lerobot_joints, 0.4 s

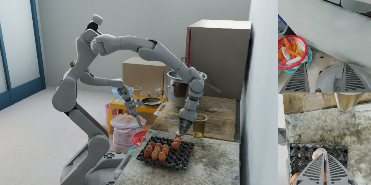R joints 54 -42 -156 -60 62 -19 62, 488 -425 106, -19 12 -98, 85 -48 -22, 4. L joints 81 0 2 -115 -3 60 2, 332 204 -129, 41 -4 -91, -1 -100 4, 119. Base. Camera 9 -1831 904, 14 93 -34, 99 -15 0
{"right_j1.pos": 54.1, "right_j2.pos": -41.7, "right_j3.pos": -155.6, "right_j4.pos": -60.2, "right_j5.pos": 62.3, "right_j6.pos": -19.2, "right_j7.pos": 61.6, "right_grip.pos": 3, "left_j1.pos": 80.8, "left_j2.pos": 0.4, "left_j3.pos": 1.7, "left_j4.pos": -114.9, "left_j5.pos": -2.9, "left_j6.pos": 59.7, "left_j7.pos": 1.5, "left_grip.pos": 99, "forward.pos": 0.0, "left.pos": 0.0, "turn_left.pos": 0.0}

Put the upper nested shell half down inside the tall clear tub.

{"right_j1.pos": 66.8, "right_j2.pos": -43.4, "right_j3.pos": -159.0, "right_j4.pos": -67.3, "right_j5.pos": 60.1, "right_j6.pos": -22.8, "right_j7.pos": 66.4, "right_grip.pos": 3, "left_j1.pos": 80.8, "left_j2.pos": 0.4, "left_j3.pos": 1.7, "left_j4.pos": -114.9, "left_j5.pos": -2.9, "left_j6.pos": 59.7, "left_j7.pos": 1.5, "left_grip.pos": 99, "forward.pos": 0.0, "left.pos": 0.0, "turn_left.pos": 0.0}
